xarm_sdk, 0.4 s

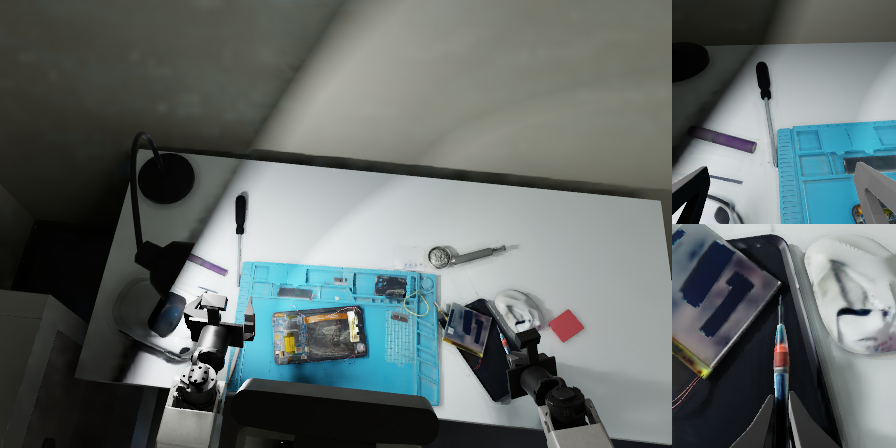R 404 -365 30, 61 25 -75, 37 -93 0, 9. L 437 236 135, 91 -3 -40, -3 -100 -1, 89. Camera 70 -1 1326, 42 3 -91, 10 -99 2
right.set_servo_cartesian([404.1, -365.3, 30.4, -180.0, -41.0, 22.0])
right.set_gripper_position(84)
left.set_servo_cartesian([437.5, 236.1, 134.7, -178.4, -66.2, -3.3])
left.set_gripper_position(844)

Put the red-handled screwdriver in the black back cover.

right.set_servo_cartesian([405.4, -365.1, 27.6, -179.8, -41.2, 21.2])
right.set_gripper_position(18)
